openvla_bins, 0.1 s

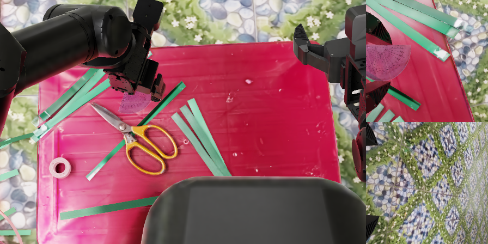R 251 -181 985, -16 -67 73, 98 -22 1, 94. L -89 -64 1147, 1 22 98, 96 29 -7, 57. Camera 1142, 0 -23 -97

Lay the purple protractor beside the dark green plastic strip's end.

128 128 128 128 128 128 255 128 128 128 128 128 128 124
